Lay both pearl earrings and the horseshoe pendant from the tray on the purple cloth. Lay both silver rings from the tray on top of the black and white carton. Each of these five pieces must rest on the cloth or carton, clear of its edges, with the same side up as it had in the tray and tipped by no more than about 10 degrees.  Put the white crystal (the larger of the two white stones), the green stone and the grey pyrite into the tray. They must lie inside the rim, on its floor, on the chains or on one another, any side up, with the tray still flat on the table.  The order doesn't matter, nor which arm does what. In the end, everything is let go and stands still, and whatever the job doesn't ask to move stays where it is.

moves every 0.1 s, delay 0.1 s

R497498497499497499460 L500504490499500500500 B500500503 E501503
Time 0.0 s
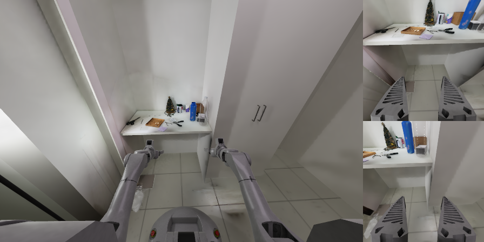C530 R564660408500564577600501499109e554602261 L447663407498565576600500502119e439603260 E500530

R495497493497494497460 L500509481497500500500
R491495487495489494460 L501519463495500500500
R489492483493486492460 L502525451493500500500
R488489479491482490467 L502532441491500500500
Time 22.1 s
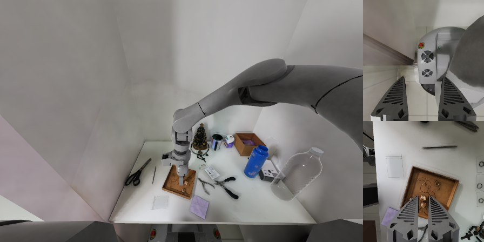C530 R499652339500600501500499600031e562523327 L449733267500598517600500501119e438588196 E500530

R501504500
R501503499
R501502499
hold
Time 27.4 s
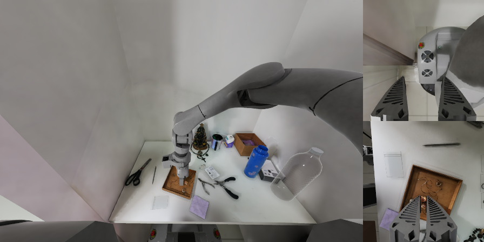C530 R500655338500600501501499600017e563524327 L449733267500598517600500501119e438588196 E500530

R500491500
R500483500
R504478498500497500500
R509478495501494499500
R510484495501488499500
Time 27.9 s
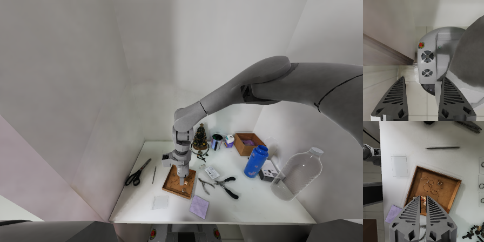C530 R501648335500600500497500600017e565519326 L449733267500598517600500501119e438588196 E500530

R511490494501484500500
R514495489501480500500
R515496486500476500500
R516497484500474500500
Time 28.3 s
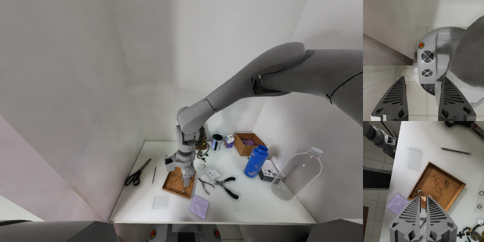C530 R507646330501600500464500593017e569511325 L449733267500598517600500501119e438588196 E500530

R516497484500473500500
R517497483500472500500
R517496483500472500500
R516496483500473500500
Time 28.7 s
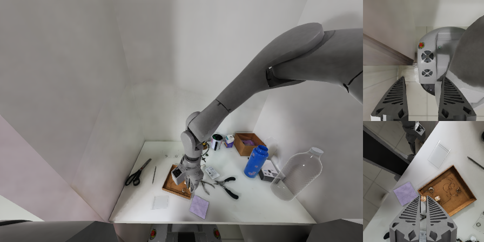C530 R514646323501600500430500571017e573503323 L449733267500598517600500501119e438588196 E500530

R515497484500474501500
R514500487500478500500
R511501489500482500500
R509506492501489500500
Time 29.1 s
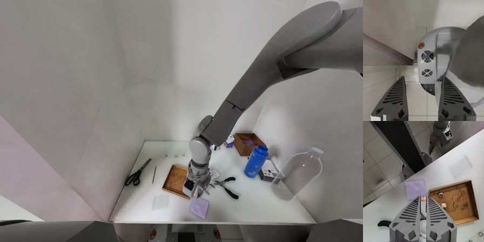C530 R518647318500600500413500550017e574499322 L449733267500598517600500501119e438588196 E500530

R508511493501494500500
R505512497500497500500
R504512499
R501509501
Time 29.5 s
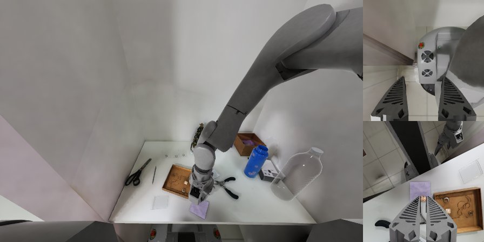C530 R521651315500600500411500545017e573500322 L449733267500598517600500501119e438588196 E500530

R500507501
R500505502
R501504503
R501503504
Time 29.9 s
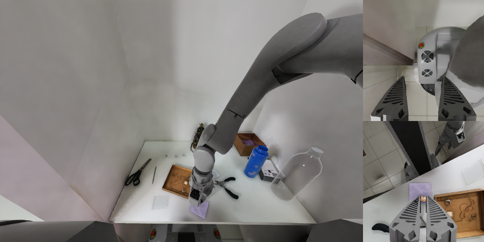C530 R520653315500600499411500545018e573501323 L449733267500598517600500501119e438588196 E500530

R501502504
R501502504
R501501504
R501501504
R501500504
R501500504
R501500503
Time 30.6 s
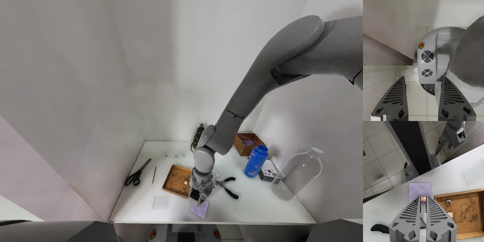C530 R520654315500600500411500545018e573502323 L449733267500598517600500501119e438588196 E500530

R501500503
hold
hold
hold
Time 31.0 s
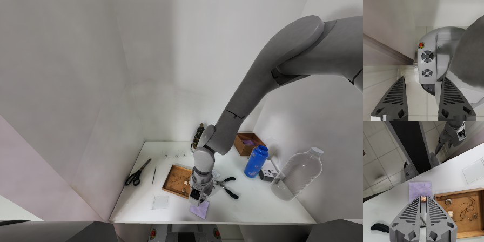C530 R521654316500600500411500545018e573502323 L449733267500598517600500501119e438588196 E500530

hold
R500500500501500500514
R500500500501500500514
R500500498500500499509
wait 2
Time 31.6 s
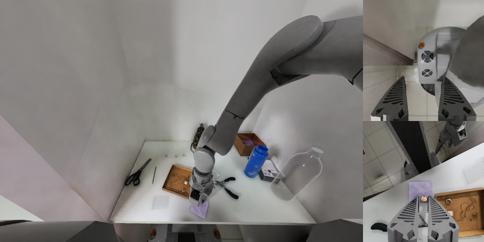C530 R521654316500600501411500545030e572502323 L449733267500598517600500501119e438588196 E500530

hold
R499492500
R499484500
R495478508
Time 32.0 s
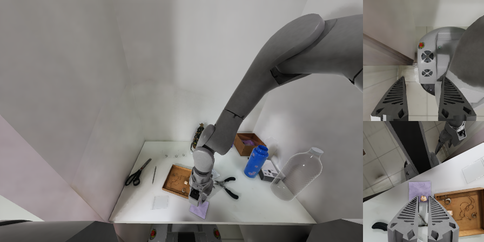C530 R521651316501600501411500545030e572500322 L449733267500598517600500501119e438588196 E500530

R490477514
R481487530
R475497541
R473503541
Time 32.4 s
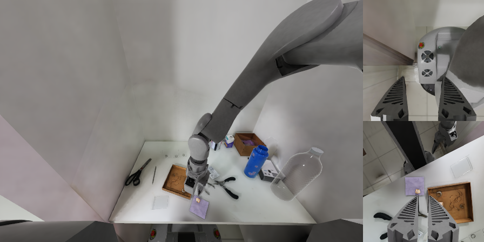C530 R513646329501600501411500546030e571499322 L449733267500598517600500501119e438588196 E500530

R474504536
R480504526
R486503517
R492502506
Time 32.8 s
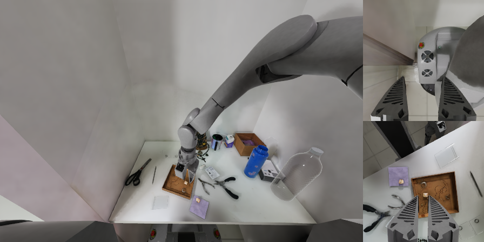C530 R507647339501600501411500546030e567503324 L449733267500598517600500501119e438588196 E500530

R496501501
R498500498
R499500498
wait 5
R499507498500501500500
R499513497
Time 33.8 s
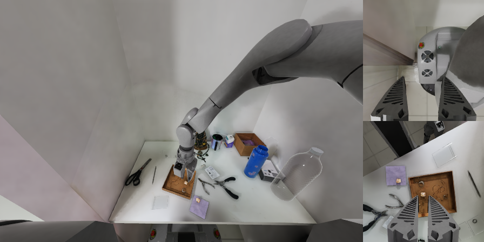C530 R506648339501600501411500545030e566505324 L449733267500598517600500501119e438588196 E500530

R500515500
R502514502
R503511503
R503508503
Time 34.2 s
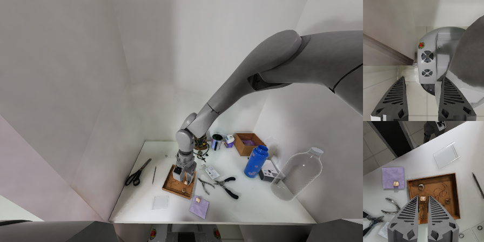C530 R505653338500600500411500545030e565508325 L449733267500598517600500501119e438588196 E500530

R503506504
R503505505
R503504505
R503503504
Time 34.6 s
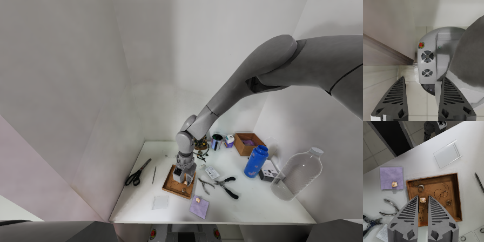C530 R505654338500600500411500545030e565509325 L449733267500598517600500501119e438588196 E500530

R502502504
R503501504
R503501505500501500495
R503501504500501500495
R502501502500500500494
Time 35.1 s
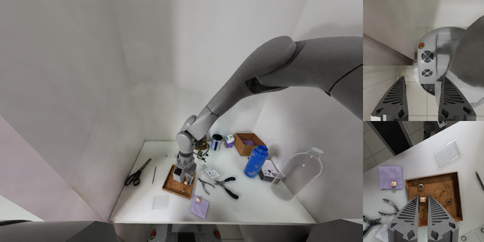C530 R505655339500600500411500546025e565509325 L449733267500598517600500501119e438588196 E500530

R501500500500500500494
R500500499500500500494
R500500499500500500494
R500500500500500500494
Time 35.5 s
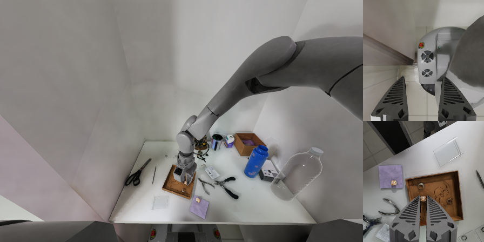C530 R506655339500600500411500546017e565510325 L449733267500598517600500501119e438588196 E500530

R500500500500500500494
R500500500500500500495
R500500500500500500495
R500500500500500500507
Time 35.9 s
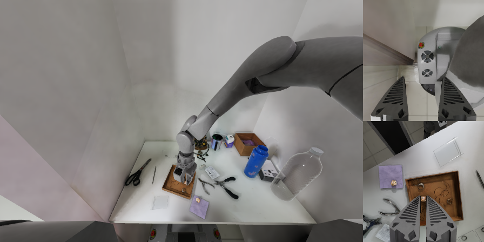C530 R506655339500600500411500546017e565510325 L449733267500598517600500501119e438588196 E500530

hold
hold
hold
R500491500
R500482500
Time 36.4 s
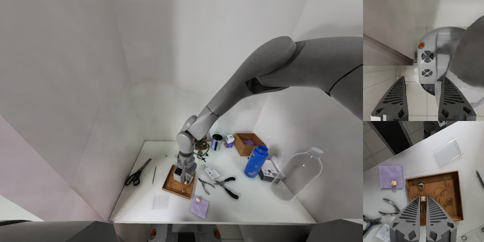C530 R506654339500600500411500546017e565508325 L449733267500598517600500501119e438588196 E500530

R503475491
R505474481
R511483467
R515492456
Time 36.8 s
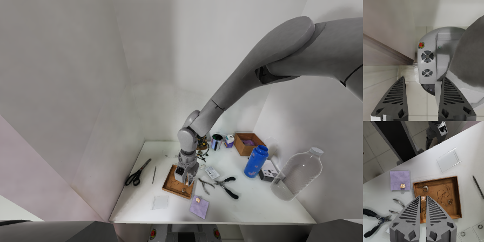C530 R510647327500600500411500546017e568501323 L449733267500598517600500501119e438588196 E500530

R518497451
R517498452501499500500
R512504466
R509511478
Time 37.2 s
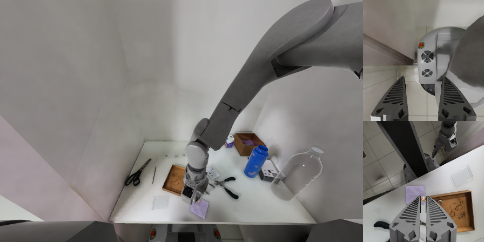C530 R515647312500600500411500545017e568498322 L449733267500598517600500501119e438588196 E500530

R504514488
R504514493
R502511498
R500508501
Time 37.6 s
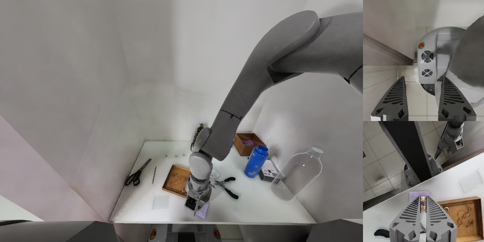C530 R516652308500600500411500545017e567501323 L449733267500598517600500501119e438588196 E500530

R499505502
R500504502
R500503503
R500502503
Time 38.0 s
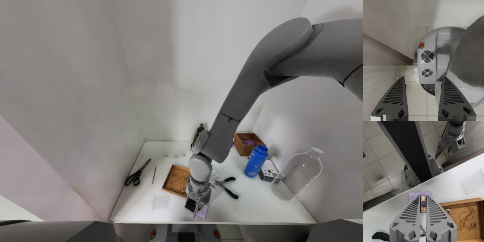C530 R516654308500600500411500545017e567503324 L449733267500598517600500501119e438588196 E500530

R500501503
R500501502
R500501502
hold
hold
